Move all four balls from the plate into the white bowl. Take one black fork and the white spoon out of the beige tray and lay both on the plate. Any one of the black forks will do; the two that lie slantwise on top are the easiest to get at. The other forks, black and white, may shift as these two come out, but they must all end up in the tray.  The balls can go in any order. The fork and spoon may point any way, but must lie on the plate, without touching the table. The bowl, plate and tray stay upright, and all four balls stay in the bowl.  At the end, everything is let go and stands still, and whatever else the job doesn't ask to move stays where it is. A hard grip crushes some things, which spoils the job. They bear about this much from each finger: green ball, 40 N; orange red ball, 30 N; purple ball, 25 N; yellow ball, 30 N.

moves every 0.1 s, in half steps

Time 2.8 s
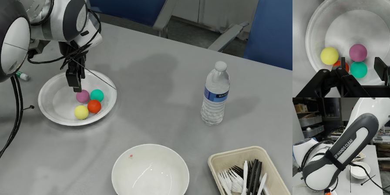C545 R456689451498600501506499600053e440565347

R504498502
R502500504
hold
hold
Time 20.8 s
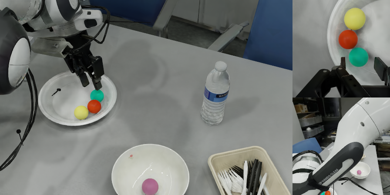C545 R465693452524594478426533559052e435582358

R514538503
R511530509
R507524513
R505520516
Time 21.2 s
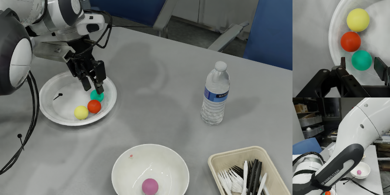C545 R466695451524594478426533559052e435583357

R503518516
R507532513
R513546507
R514548503
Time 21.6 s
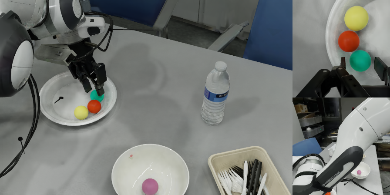C545 R466699452524595479426532559052e436584358

R514544501
R510530503
R506516506
R505506508
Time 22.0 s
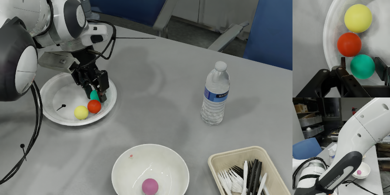C545 R467703451523595479426531559052e436586358

R505502510
R505500510
R505500508
R505502508502500498487
R505502508502500498487
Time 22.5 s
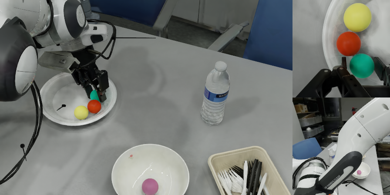C545 R468703451523595480426531559045e436586358

R504502506502500498489
R504502504
R502504502
hold
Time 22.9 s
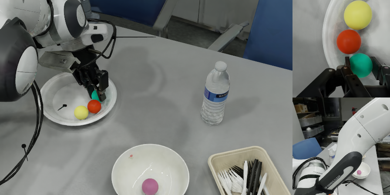C545 R468703452524595480426531559039e436586358

R496490502
R492478505
R485450509
R479426514
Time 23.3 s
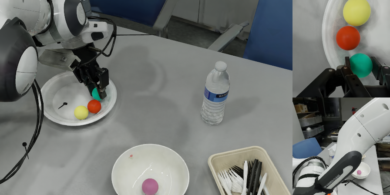C545 R468701454524595482426530560039e436586358

R473416508
R470412502
R471426494
R475442490494502502500
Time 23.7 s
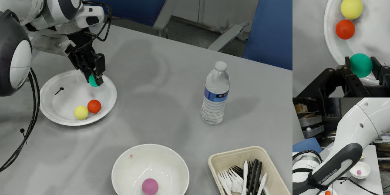C545 R466692457525595483426531560039e435583358

R481462483494502502500
R482476481494502504500
R484484481494502504500
R484484481494502504500
R484484481494502504500
